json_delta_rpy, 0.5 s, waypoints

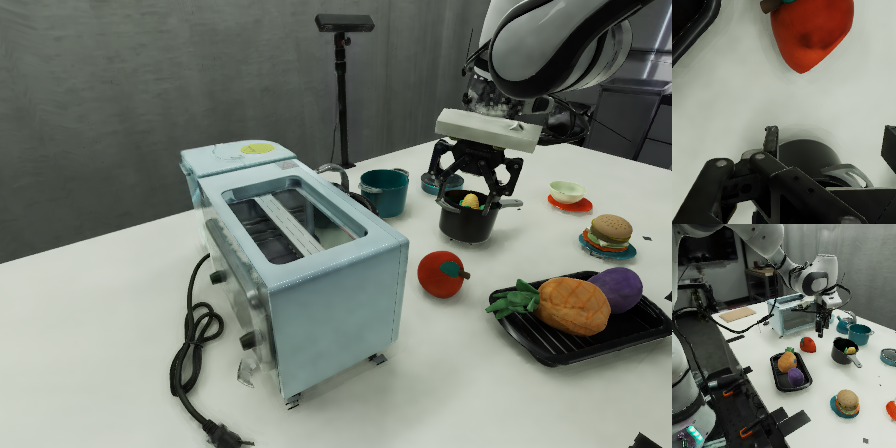R 625 35 129, 9 5 -99, 90 43 10, 73. Camera 283 560 445, 70 -50 -52, -59 -81 -2

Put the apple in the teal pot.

{"arm": {"position": {"x": -45.5, "y": 67.0, "z": -28.5}, "rotation": {"roll": 2.1, "pitch": -5.9, "yaw": 3.7}, "grip": 1.00}}
